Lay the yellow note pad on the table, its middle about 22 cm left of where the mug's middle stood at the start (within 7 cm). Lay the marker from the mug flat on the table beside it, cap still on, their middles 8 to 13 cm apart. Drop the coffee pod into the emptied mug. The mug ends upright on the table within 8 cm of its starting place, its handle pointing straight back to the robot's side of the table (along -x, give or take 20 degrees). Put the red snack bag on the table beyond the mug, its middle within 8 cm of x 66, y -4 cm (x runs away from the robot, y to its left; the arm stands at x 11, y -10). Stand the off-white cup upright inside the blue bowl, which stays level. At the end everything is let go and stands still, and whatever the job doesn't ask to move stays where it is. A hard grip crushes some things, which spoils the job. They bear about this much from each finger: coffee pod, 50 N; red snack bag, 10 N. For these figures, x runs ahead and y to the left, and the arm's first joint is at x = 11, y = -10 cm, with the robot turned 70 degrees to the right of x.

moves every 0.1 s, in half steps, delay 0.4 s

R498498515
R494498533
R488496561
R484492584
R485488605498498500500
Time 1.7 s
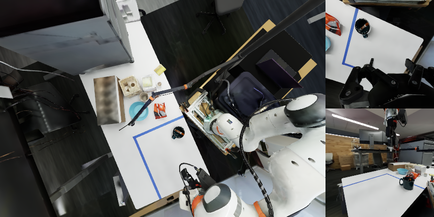C588 R539672155501600504569502428088e624586235

R487484613
R489484612
R490486610
R492488609498494500500
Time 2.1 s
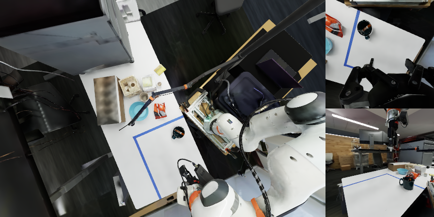C588 R537672161502600504568502427088e625587236

R492490607498494500500
R491490605
R491490605
R491490603
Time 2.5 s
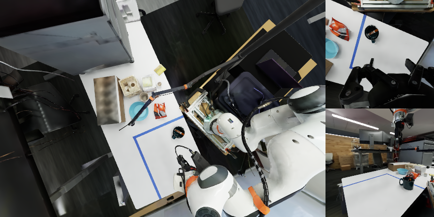C588 R534670176502600503568501427088e631590241

R491490603498496500500
R491490605
R489490606
R491490603498496500500
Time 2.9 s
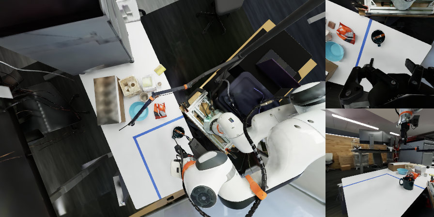C588 R531669190503600502568500427088e635592244

R489488604
R487486604498496500500
R486484602
R485482603498496499500
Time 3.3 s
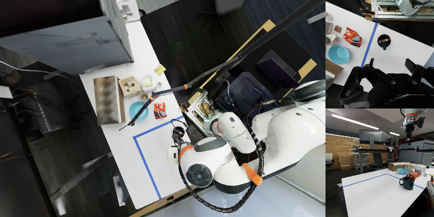C588 R528669205503600501568499427088e639595246

R485482605
R483482603498496499500
R481482606
R479484606498496499500
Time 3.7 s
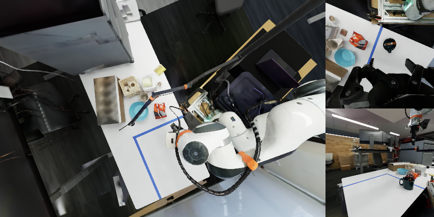C588 R526668219503600499568498427088e641596246

R479486606
R479486606499498496500
R479486606
R477486607499498496500
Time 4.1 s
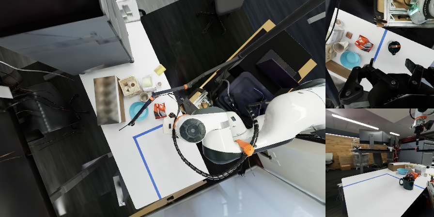C588 R523667233502600497568496427088e641596247

R478488609
R478488609499498496500
R478488609499498496500
R475488607497498497500
